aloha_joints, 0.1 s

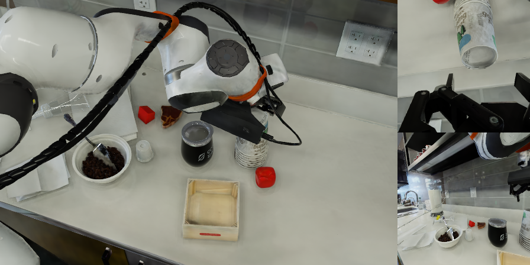R joints -3 6 -21 -124 37 156 -54, 610 -255 213, 54 0 -84, 1 100 1, 89. Camera -89 -502 999, 54 32 -78, 50 -86 0
[-0.056, 0.097, -0.365, -2.168, 0.640, 2.717, -0.944, 1.00]

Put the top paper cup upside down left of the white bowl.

[-0.057, 0.100, -0.364, -2.170, 0.648, 2.723, -0.950, 1.00]
